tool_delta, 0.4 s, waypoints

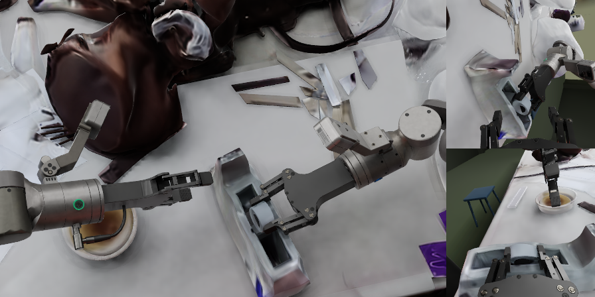R 61 799 211, -89 20 -41, -38 19 91, 38. L -42 752 238, 87 43 25, 43 -90 3, 68. Camera 883, 0 93 37, 100 0 0

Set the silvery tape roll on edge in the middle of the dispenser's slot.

R500500500500499500512 L500499500500501499499
